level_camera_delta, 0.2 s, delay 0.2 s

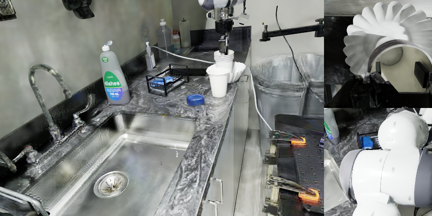R 248 312 1019, 0 100 0, -37 0 -93, 54. Camera 428, -7 47 88, 99 15 0

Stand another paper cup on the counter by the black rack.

R500403498499501499501
